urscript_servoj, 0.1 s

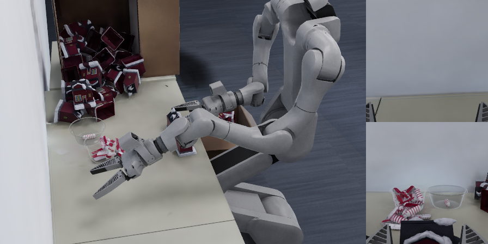R joints -103 -63 -58 -122 21 28 -60, 152 -171 96, 99 9 -13, 9 -100 -1, 81. L joints 69 1 1 -101 0 55 1, 503 241 137, 88 3 -47, 1 -100 -3, 119. Base. Camera 492 1695 1333, -16 -82 -56, -98 19 0
servoj([-1.7917, -1.1041, -1.0110, -2.1357, 0.3600, 0.4965, -1.0488]) # right
rq_move(82) # right
servoj([1.1961, 0.0184, 0.0097, -1.7676, 0.0044, 0.9671, 0.0191]) # left
rq_move(2) # left
set_base([0.000, 0.000, 0.0000])

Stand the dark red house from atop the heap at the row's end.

servoj([-1.8364, -1.0864, -0.9369, -2.1357, 0.3600, 0.4852, -1.0140]) # right
rq_move(77) # right
set_base([0.000, 0.000, -0.0003])
